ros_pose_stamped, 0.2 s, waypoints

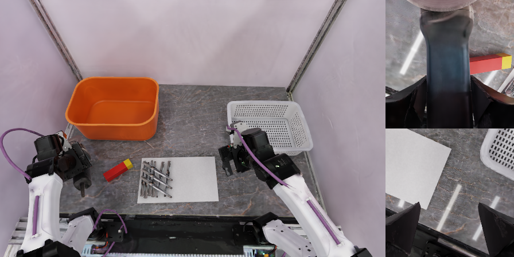R 217 -195 192, 57 30 -76, 45 -89 -1, 83. L 200 374 132, 51 17 -84, 52 -84 14, 56. Camera -119 -44 913, 55 0 -84, 2 -100 1
right_pose: {position: {x: 0.2173, y: -0.1947, z: 0.1924}, orientation: {x: -0.914, y: -0.216, z: -0.334, w: 0.083}}
right_gripper: {position: 0.0835}
left_pose: {position: {x: 0.1995, y: 0.3744, z: 0.1318}, orientation: {x: -0.918, y: -0.281, z: -0.279, w: 0.009}}
left_gripper: {position: 0.0557}

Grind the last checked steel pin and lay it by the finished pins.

right_gripper: {position: 0.0840}
left_pose: {position: {x: 0.2003, y: 0.4065, z: 0.1228}, orientation: {x: -0.902, y: -0.311, z: -0.281, w: 0.098}}
left_gripper: {position: 0.0171}
